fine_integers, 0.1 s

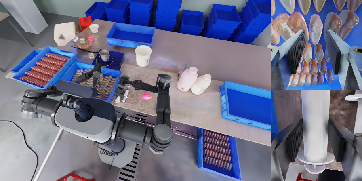R 381 30 19, 12 23 -97, -1 -97 -23, 31. L 395 287 95, -8 33 -94, -100 -5 7, 29. Camera -135 -289 1122, 50 13 -85, 26 -96 1
38075,3045,1932,-29065,406,-1701,3130,39485,28733,9497,-21041,20285,4384,2933

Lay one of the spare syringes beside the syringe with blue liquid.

37993,3030,1730,-29061,387,-1701,5160,39483,28734,9492,-21056,20256,4378,2896
